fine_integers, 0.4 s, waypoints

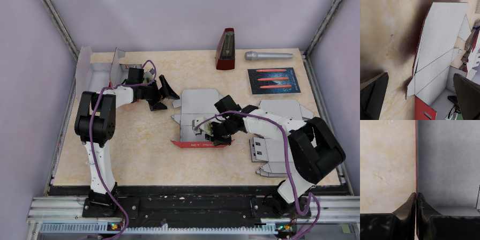R 241 -84 48, -1 53 -85, 100 0 -1, 2. L 439 98 51, 34 -72 -60, 4 -63 77, 89. Camera -165 19 969, 49 3 -87, 0 -100 -4
24058,-8369,4761,-19011,-19071,-5366,212,43921,9787,5104,22339,2363,3722,8936

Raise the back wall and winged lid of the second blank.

24058,-8369,4761,-19011,-19071,-5366,0,44027,9632,5978,21826,1992,3715,8960
